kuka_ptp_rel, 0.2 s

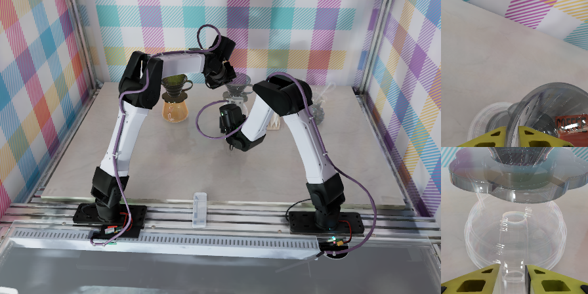R joints 44 126 55 52 40 13, 440 -38 56, 97 2 -26, 2 -100 0, 15. L joints -37 124 108 -27 -20 -47, 509 2 172, 75 -13 -65, 17 -91 38, 7. Camera -695 -44 843, 77 4 -63, 5 -100 0

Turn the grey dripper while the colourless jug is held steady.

R: GRIP(0.0)
L: PTP_REL {A1 -1.12, A2 0.84, A3 1.66, A4 -2.09, A5 -3.10, A6 -2.98}
L: GRIP(0.0)
